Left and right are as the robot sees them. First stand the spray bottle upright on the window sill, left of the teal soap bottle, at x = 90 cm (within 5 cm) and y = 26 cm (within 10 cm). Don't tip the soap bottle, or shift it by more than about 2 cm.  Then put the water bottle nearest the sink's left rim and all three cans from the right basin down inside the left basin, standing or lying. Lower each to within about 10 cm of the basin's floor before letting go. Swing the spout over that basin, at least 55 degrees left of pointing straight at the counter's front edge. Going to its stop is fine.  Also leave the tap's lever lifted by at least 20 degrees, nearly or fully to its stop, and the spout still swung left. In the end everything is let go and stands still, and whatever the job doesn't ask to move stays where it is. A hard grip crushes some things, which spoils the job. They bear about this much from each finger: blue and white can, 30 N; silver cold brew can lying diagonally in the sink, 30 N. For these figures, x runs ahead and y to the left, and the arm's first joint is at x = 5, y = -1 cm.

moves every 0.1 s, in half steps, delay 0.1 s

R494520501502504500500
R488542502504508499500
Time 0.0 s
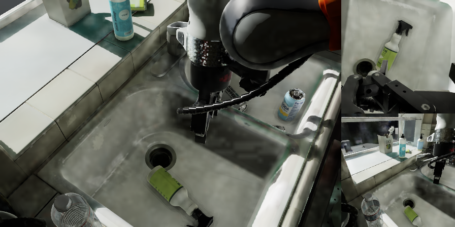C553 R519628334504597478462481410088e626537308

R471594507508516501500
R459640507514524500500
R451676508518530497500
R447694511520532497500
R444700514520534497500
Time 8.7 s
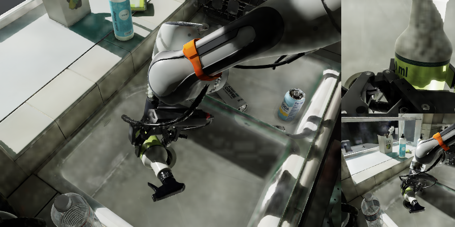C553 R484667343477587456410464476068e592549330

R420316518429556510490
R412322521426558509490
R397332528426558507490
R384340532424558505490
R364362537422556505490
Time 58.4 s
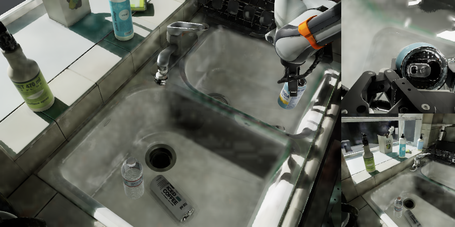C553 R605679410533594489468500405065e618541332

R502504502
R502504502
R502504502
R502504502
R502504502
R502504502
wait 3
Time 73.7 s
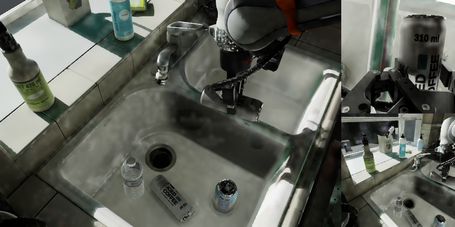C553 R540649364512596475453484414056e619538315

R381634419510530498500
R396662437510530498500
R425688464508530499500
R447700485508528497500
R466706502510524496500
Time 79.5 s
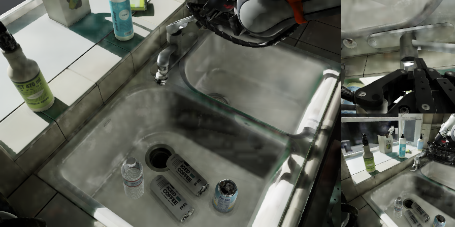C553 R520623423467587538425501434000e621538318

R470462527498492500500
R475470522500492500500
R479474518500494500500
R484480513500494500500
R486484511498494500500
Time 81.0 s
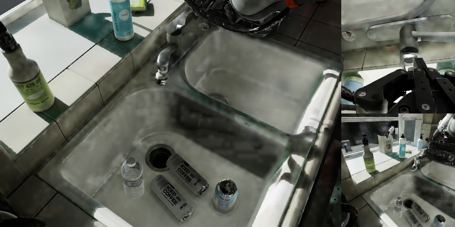C553 R518619426467587536426500433002e620538319

R597470392502496502540
R613456375502496500540
R609452380502498500540
R603456391500500498540
R585474414499502496540
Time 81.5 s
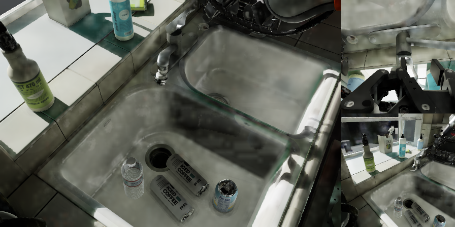C553 R528610413464586536428499431045e635537309

R566492436499502494538
R547510457501504494529
R536520474501504494520
R529526481501504492511
R528524485501504492500
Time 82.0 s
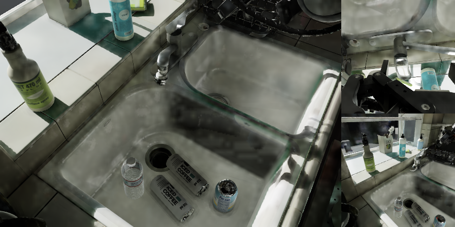C553 R535605405462586536428497431087e645539301

R526522485501504492500
R526522485501504494500
R522518486501504494500
R516510489
R509502492
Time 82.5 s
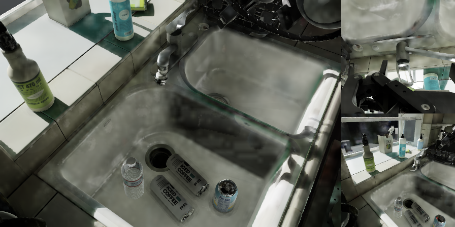C553 R537608404466587536427500432088e646539300

R504498497
hold
hold
hold
hold
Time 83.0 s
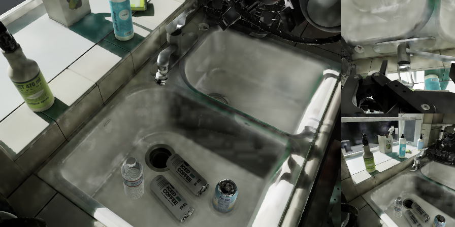C553 R538608403466587537427500432088e647539299

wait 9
R498498502
R498496502
R498496502
hold
hold
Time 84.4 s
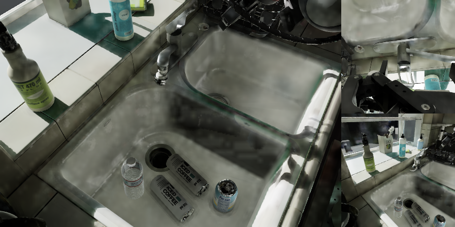C553 R538608404466587537427500432088e646539299

hold
hold
hold
hold
hold
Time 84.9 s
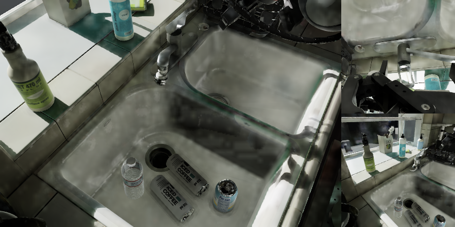C553 R538607404466587537427500432088e646539299

hold
hold
hold
hold
hold
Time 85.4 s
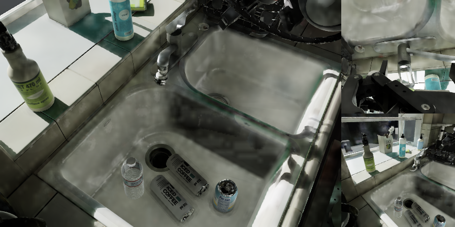C553 R538607404466587537426500432088e646539299

hold
hold
hold
hold
hold
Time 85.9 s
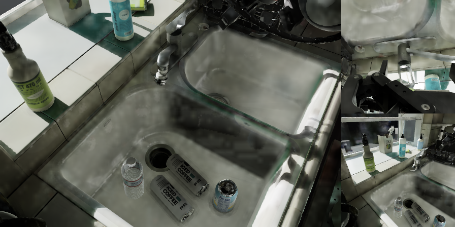C553 R538607404466587537426500432088e646539299

done
